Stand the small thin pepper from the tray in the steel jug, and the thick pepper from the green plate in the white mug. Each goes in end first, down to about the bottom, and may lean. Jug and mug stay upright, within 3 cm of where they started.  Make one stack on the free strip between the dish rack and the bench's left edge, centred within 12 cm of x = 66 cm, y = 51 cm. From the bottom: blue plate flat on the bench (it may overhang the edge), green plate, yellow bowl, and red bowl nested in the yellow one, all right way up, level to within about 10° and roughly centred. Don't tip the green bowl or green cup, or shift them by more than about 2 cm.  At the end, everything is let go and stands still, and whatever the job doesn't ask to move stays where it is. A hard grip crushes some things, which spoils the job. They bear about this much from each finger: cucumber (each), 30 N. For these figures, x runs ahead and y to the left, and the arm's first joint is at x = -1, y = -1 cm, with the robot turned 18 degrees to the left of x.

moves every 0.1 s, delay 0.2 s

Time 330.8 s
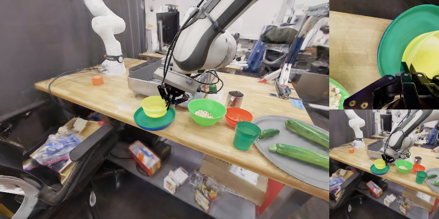C532 R503580377475596510411473536003e587454300

R499508501
R500509501
R501510500
R500509500
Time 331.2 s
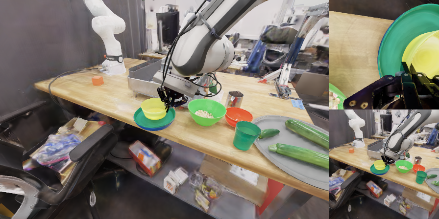C532 R503583377475596510411474536003e586456301

R500506501
R499503502
R499501502
R499500502
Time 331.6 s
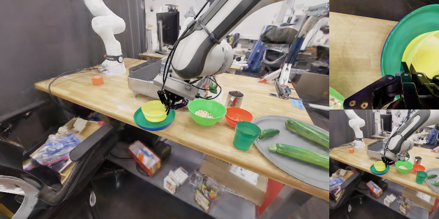C532 R503585377476597509410474536003e586457301

R499500502
hold
hold
hold
hold
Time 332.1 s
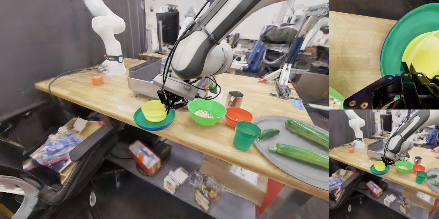C532 R503585377476597510411474536003e585457301

hold
hold
hold
R500500500499500500523
R500500500499500500523
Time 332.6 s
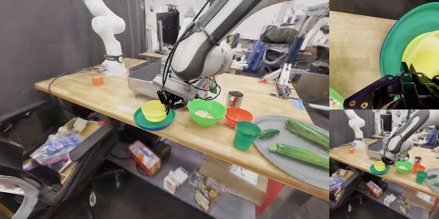C532 R503585377476597510411474537003e585457301

R500500499499500500521
R500501499499500500512
hold
hold
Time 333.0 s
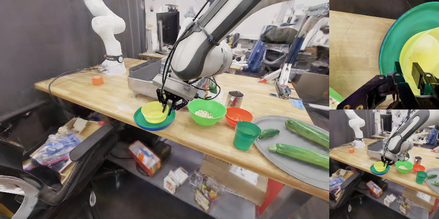C532 R503585378476597511411474537026e585458301

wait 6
R504488497
R507476496
R522460494
R537446491
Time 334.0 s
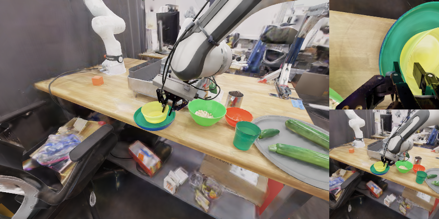C532 R503584378476596511411474537026e586456301

R549448487
R557455483497498499500
R559464480497497499500
R547476480497497499500
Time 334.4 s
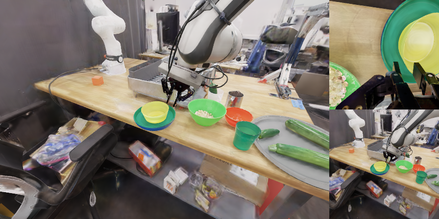C532 R511572380476596511412473539026e591447300

R546481480497496499500
R547483481497496500500
R551483482496496500500
R543484485497497500500
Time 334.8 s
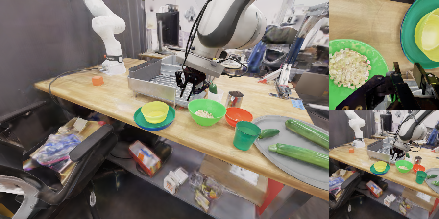C532 R523567379476597508411475539026e599438298

R545484486497497500500
R546484485497497500500
R550484484497496500500
R542486485498496500500
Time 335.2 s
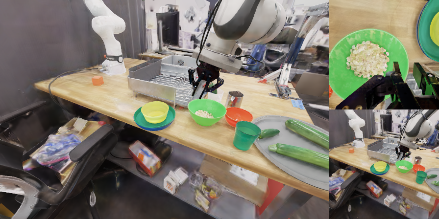C532 R535565378477597505411476539026e605433298

R543486485498497501500
R545486485497497501500
R550487484497497501500
R541488486498497501500
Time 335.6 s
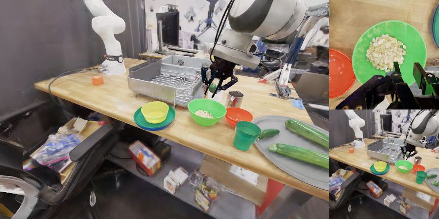C532 R547563377477597502411478539026e611429297

R543488486498497501500
R544489486498497500500
R548489485497496500500
R540490487498497501500
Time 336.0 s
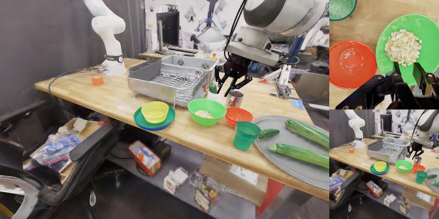C532 R559562376476597499410479539026e616426295

R541491487498497501500
R543493487498497501500
R548494486498497501500
R539494487499497501500
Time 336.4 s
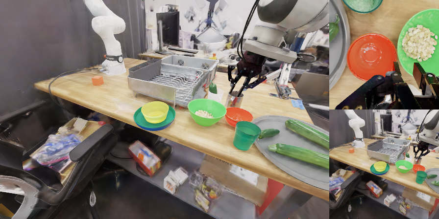C532 R571561376477597496410480539026e621424294

R540499487499497501500
R540503486498497501500
R541506486498497500500
R536505488
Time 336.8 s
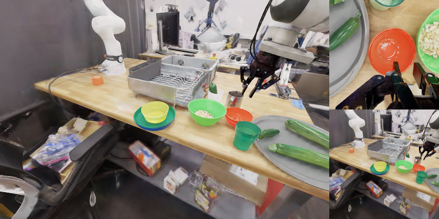C532 R582563374476597493410480538026e625423294

R527509489
R517512489
R511514490500498501500
R509515493
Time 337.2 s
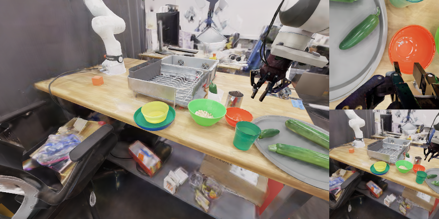C532 R591566372477597491409482538026e627423295

R509514496
R507513498
R505512500
R503511501503499500500
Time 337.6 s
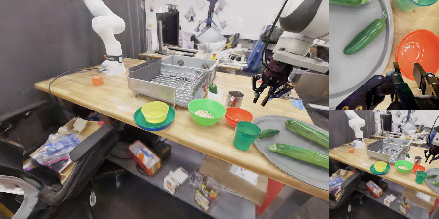C532 R592570370476596488409482538026e628424296

R502511501503499500500
R501509502504499501500
R501507503504499501500
R501504503504499501500
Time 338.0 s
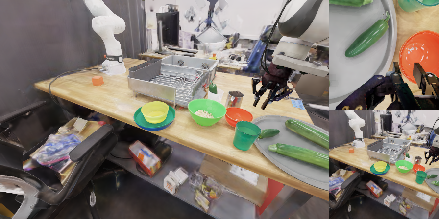C532 R592572369476596487409483538026e627425298

R501502503504499500500
R501501504504499500500
R501501504504499500500
R501501501503499500500
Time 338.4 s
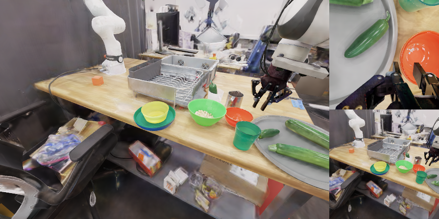C532 R592573370476596488409482538026e627426298

R501502499
R501501498
R500500498
hold
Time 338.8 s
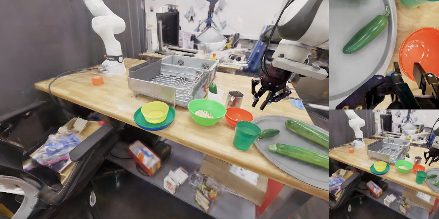C532 R593573371476597491409481537026e627426298

hold
hold
R501499500
R502499500
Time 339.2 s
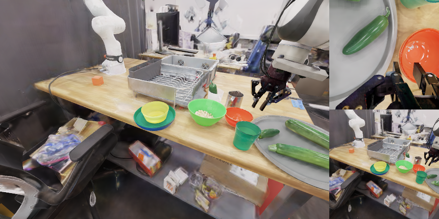C532 R592574370476597491409481537026e627426298

R502499500
R502499500
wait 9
R497510499
R494521498
R491531497
R490539498
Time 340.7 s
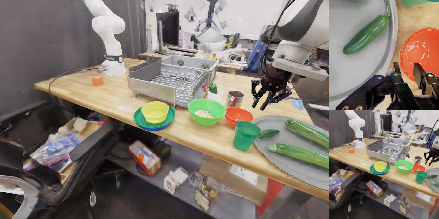C532 R592574370476597491409481537026e627426299

R491537499
R493531500
R494521504
R494513506
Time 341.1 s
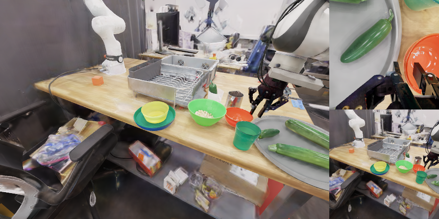C532 R591582367478597490409483537026e625429302

R494508508
R493506508
R493507507
R494507507
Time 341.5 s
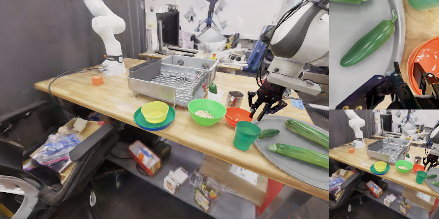C532 R591584367478597490409483537026e625431303

R495507506500500502473
R497506505500500501473
R499504503500500501477
R501502502500500501486
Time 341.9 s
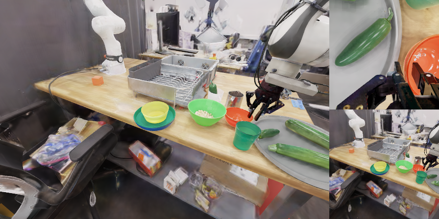C532 R589585368477597491409482536013e625432304

R501500500500500501493
R501500499500500500494
R501500499500500500494
hold
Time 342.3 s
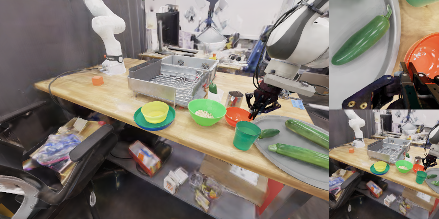C532 R589586369476597491409481537006e625432305

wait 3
R502491495
R503482492
R505467487
R508451482
R508445479
R509444476
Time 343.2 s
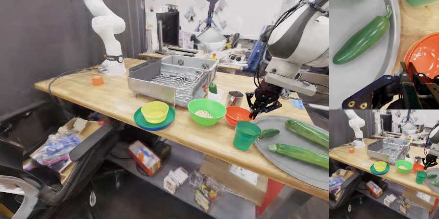C532 R590582369476597492409480536006e626430302

R507457478
R506471481497501499494
R505483484497502499494
R504489486497502499494
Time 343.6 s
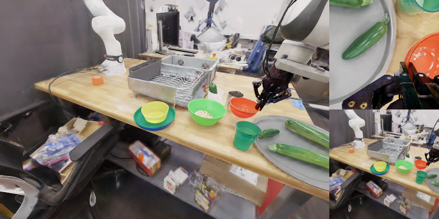C532 R591571367476597493408479535006e627423295

R503491488496502499494
R502490490497502500494
R502490493498502500494
R502491495
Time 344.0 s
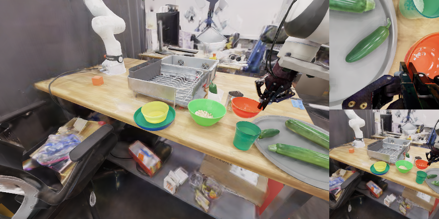C532 R592570364476597491409480536006e627422293

R501495496
R500498498
hold
R499502501
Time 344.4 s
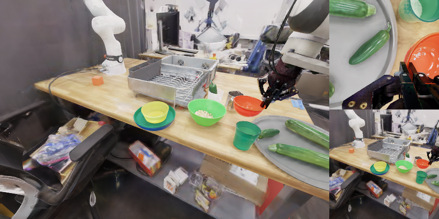C532 R592568363476597491409481537006e628420291

R499502501
R499502502
R499502502
R499502502
R499502502
R499502502
R499502502
R499502502
R499502502
R499502502
R499502502
R499501502
R499501502
hold
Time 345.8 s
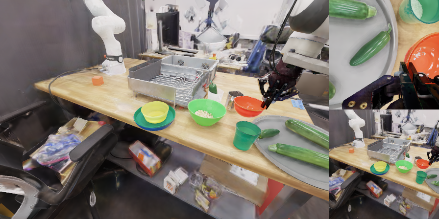C532 R592568363476597491409481537006e628420291

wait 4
R494489500
R488478500
R473462501
R461448500
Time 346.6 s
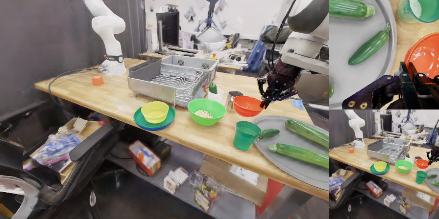C532 R591568364475597491409480537006e627420290

R456448500
R457455500
R461465501498500497494
R475478500498500497494
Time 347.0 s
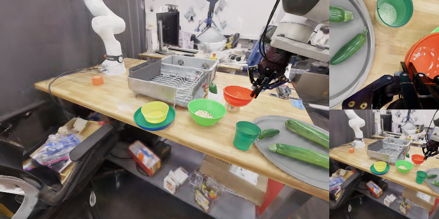C532 R577555366474596492410478537006e625418286

R475484502498500497494
R472487504498500497494
R465488506498500497494
R470491506
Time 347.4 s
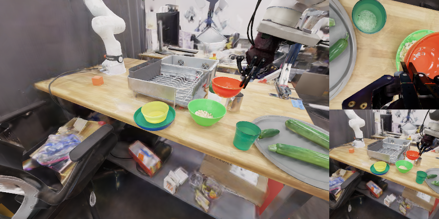C532 R566549367474596492410479537006e622417285

R467494507
R466496509
R461496511
R469498509
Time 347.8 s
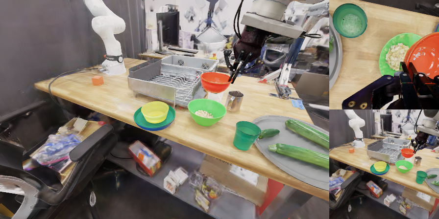C532 R555545369474596492409479537006e619419286

R467499510
R465499511
R460499512
R468499510
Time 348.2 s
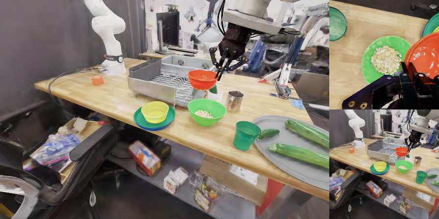C532 R544544372474596492409479537006e615422289

R466501511
R465502512
R460502514
R468502512
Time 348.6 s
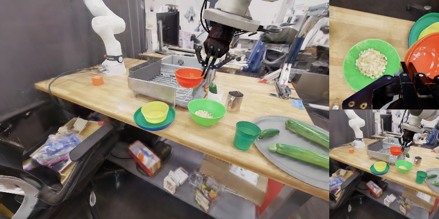C532 R532543374474596491409479537006e610426293

R467504513
R465506514
R461506516
R469506514
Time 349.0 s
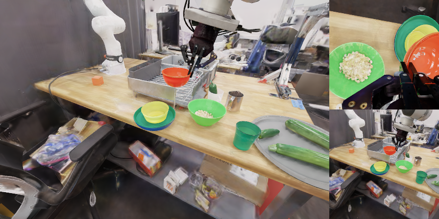C532 R520544376474596491409479537006e604432296

R468510514
R467513515500501497494
R463515516500501497494
R471514515500501497494
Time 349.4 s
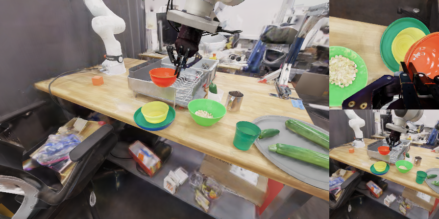C532 R509545378474596490409479536006e599440300

R476524512500501497494
R482533510500501497494
R484541509500501497494
R496546505501501497494
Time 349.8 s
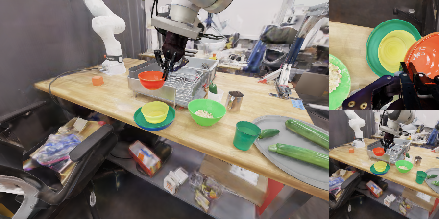C532 R499551380474596490409479536006e593449302

R505548503501501497494
R512544502502502498494
R514533503502501498494
R514527501502501498494
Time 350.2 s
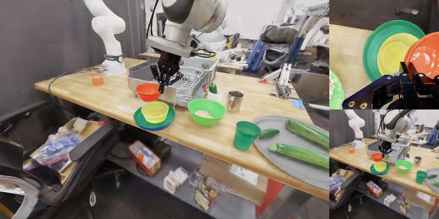C532 R497565379475596489409481537006e590456304

R514522500
R513519500
R512517500
R512515501
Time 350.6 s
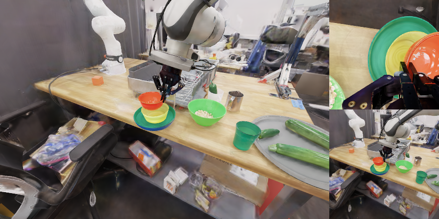C532 R499572378476596489409482538006e589459305

R510510502
R509509502
R509508503
R509510502
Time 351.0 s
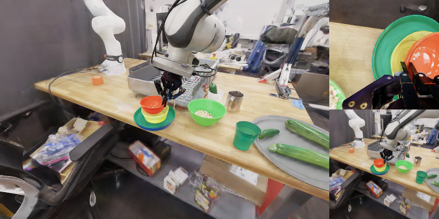C532 R500576377476597489410482539006e589460306

R509511502
R508510502
R508507503
R507504503
